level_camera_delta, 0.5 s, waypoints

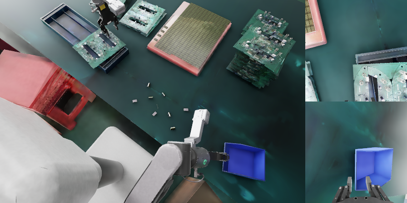R 239 627 39, 68 73 3, 73 -66 -17, 29. L -193 621 609, 14 98 -14, -72 0 -69, 48. Camera 701, 0 93 37, 100 0 0

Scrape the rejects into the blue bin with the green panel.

R531551498485513504499 L499552490504499505499
